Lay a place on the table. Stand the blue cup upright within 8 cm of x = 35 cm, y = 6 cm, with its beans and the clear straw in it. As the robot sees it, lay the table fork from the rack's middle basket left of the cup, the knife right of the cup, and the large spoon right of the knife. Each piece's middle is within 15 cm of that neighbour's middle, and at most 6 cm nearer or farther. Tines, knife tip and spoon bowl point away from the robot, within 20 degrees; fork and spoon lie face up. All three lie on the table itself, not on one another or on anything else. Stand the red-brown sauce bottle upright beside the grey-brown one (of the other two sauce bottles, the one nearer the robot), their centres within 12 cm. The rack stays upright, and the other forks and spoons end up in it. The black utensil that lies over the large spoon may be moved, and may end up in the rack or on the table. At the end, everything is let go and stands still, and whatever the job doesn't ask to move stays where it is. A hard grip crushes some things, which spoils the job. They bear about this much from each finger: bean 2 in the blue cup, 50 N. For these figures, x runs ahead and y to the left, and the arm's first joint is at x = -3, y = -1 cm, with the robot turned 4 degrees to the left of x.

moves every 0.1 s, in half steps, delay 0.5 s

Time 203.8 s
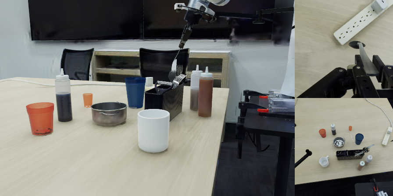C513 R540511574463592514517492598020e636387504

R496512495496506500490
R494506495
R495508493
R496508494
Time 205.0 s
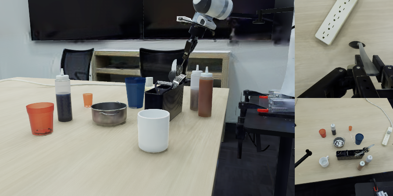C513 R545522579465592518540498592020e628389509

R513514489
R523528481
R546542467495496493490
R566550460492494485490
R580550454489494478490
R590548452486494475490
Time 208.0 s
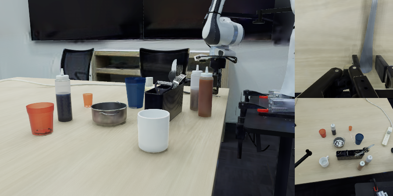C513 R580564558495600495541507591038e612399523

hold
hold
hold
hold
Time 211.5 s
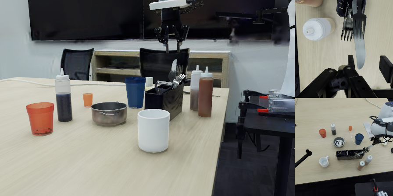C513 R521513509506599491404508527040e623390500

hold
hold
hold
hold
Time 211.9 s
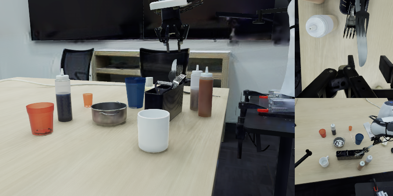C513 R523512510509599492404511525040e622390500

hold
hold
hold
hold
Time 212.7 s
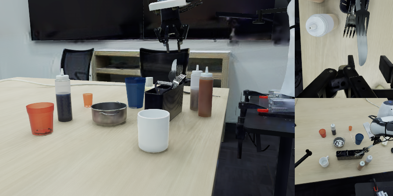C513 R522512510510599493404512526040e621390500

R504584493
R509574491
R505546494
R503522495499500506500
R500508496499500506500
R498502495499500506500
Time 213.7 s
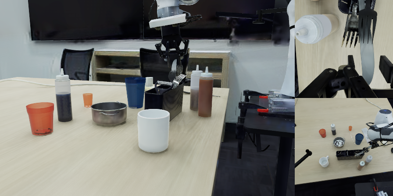C513 R524527509512599492405514527040e614393501

R505500496498500504482
R503500495499500502482
R503500495497500501482
R502500496
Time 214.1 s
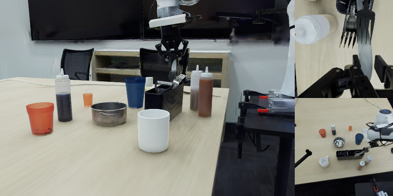C513 R523527510510599493404512527018e614393501

R502500496
hold
hold
hold
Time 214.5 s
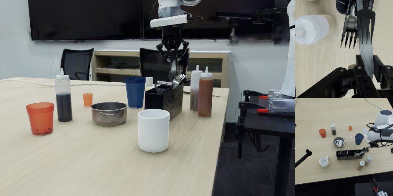C513 R523527509509599493404511527018e615393501

R503488508
R506476519
R509464530
R515450541
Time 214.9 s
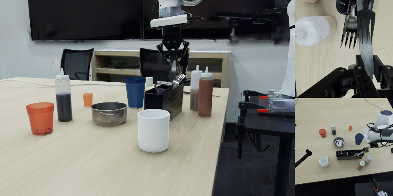C513 R523527509509599492404511527018e615392501

R519438550
R522432558
R523428564
R525428565
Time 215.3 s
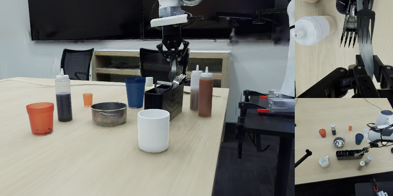C513 R523526510508599492404510527018e616392501

R524418575
R524410584
R522400597
R522394606
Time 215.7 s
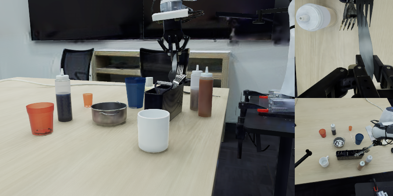C513 R525519516507599491404509527018e620390502

R523392608505500496490
R524394611505498496490
R524422602499490497490
R525452596492482498490
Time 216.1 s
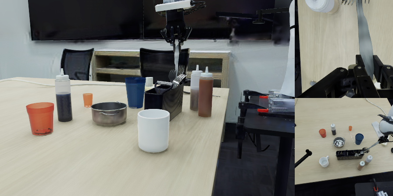C513 R528509526507599490404509527018e627389502

R531498592481466502490
R533534589470454505490
R532572591459440506490
R531596592454428506490
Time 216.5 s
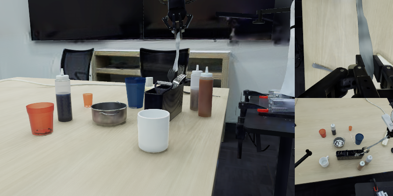C513 R531495539505599490404508526018e631388503

R520624575455420499490
R506644557459414492490
R493662530465408484490
R483674511471406478490
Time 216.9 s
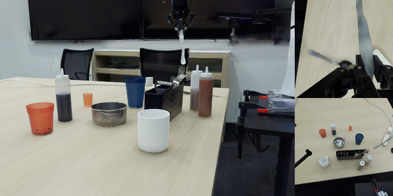C513 R536497550503598479400504504018e629389507

R479674502476408476490
R484668505480410474490
R488642514485422477490
R492618520489432478490
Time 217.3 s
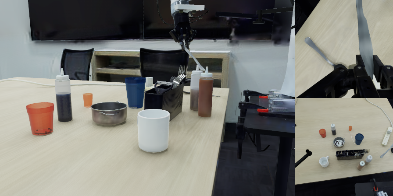C513 R542517557515591462408499462018e614397516

R493580526493450483490
R496550529497462485490
R497520532502476487490
R501500534504486488490
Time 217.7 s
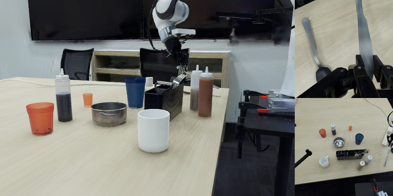C513 R540543552538585463433497426018e595411524

R501490532505492489490
R505488530505494489490
R506490528507494490490
R509494527507494490490
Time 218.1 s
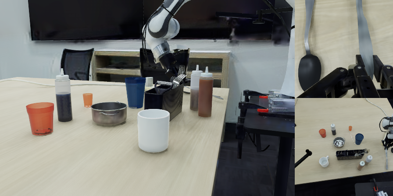C513 R540555551548581467450495414018e586422527

R506496523506496492490
R502500517505500494490
R502502510
R500502504
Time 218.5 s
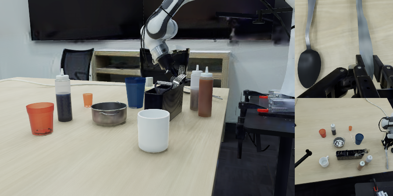C513 R539555552550581468452495412018e585423527

hold
hold
hold
hold
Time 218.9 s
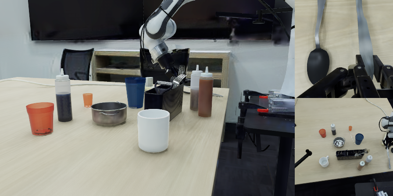C513 R540554555553580471454498411018e585424527

hold
hold
hold
hold
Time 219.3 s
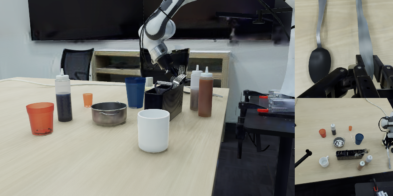C513 R540555555553580471453499412018e584425527

hold
R501510498
R501524498
R501538498
R501552498
R498554499
R493552501
R489540503
R485528503
R484522505501500507515
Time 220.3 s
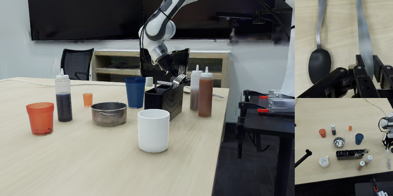C513 R541557555554579471453500412018e583426527

R484518505501500507515
R484518505501500507515
R487516503500500504506
R494512499
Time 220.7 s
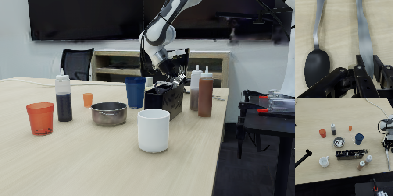C513 R542561554555578471453500412018e582428528

R495508497
R497504496
hold
hold
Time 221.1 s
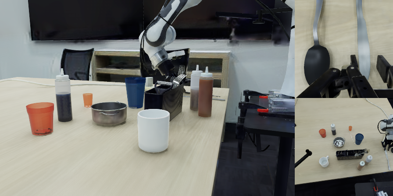C513 R541562555554580472453500412033e582429528

hold
hold
hold
hold
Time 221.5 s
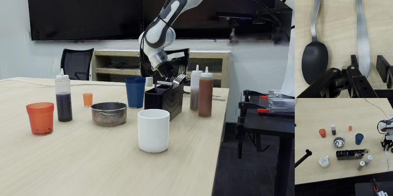C513 R540564555553580472453500412032e582430528

R495476502
R488456505
R478416500499496502512
R471380490499492502512
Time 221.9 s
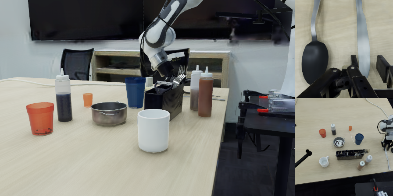C513 R540563555553580471453499412032e582430529

R466358458499480506509
R465350428502468510500
R470354401504456513500
R479360383506450514500
R488364379508448515500
R491368383508446515500
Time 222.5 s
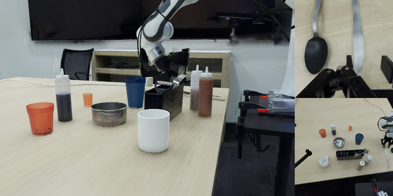C513 R534553555550582472455497411044e584425526

R493374386509444518500
R493382386510444521500
R503402376510438525500
R510422366509432530500
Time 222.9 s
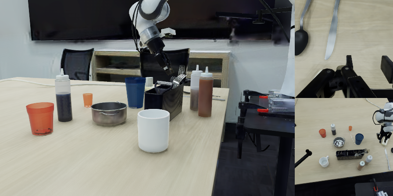C513 R523532539547587483475495403044e590413517

R527456356510426532500
R541482350511424535500
R553502349511422535500
R560510353513420536500
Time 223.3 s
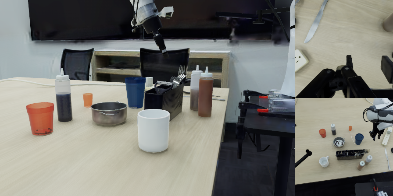C513 R518514519540592497502496400044e599402507

R558514370512426533500
R554514386511432531500
R545534417508448524500
R534552443507462517500
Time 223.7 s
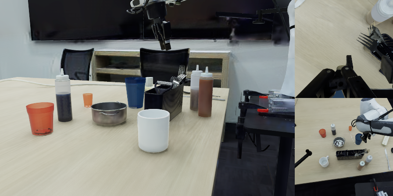C513 R517510494521597511538502407044e611394497

R523556473505476512500
R514554491504488506500
R507536499503494504500
R504522502
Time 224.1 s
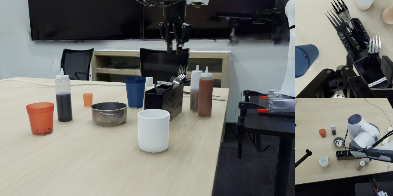C513 R523513472501598518565513425044e620390492

R503512504
R503506504
R502504505
R504504505
